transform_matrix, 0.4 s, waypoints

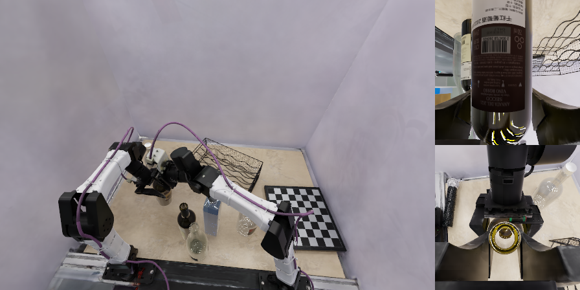R 266 210 288, 23 88 -42, 97 -21 9, 34. L 271 203 209, -7 -53 -84, 98 -21 5, 73. Camera -94 -27 873, 70 3 -72, 8 -100 3
right matrix: 0.007 0.973 0.230 0.266 0.426 -0.212 0.880 0.210 0.905 0.092 -0.416 0.288; gripper: 0.034
left matrix: 0.210 0.975 -0.070 0.271 0.817 -0.214 -0.535 0.203 -0.536 0.055 -0.842 0.209; gripper: 0.073

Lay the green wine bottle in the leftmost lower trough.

right matrix: -0.026 0.907 0.421 0.238 0.379 -0.381 0.843 0.223 0.925 0.181 -0.334 0.288; gripper: 0.000
left matrix: 0.399 0.915 0.056 0.257 0.885 -0.368 -0.285 0.232 -0.240 0.164 -0.957 0.233; gripper: 0.033
